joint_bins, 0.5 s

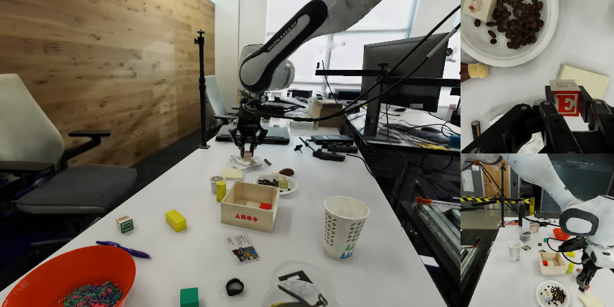R joints -7 30 -14 -103 11 134 32, 621 -220 97, 3 1 -100, 84 54 3, 29. Camera 447 580 384, 27 -90 -33, -96 -28 1

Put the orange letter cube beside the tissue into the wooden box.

136 111 143 106 116 135 86 1
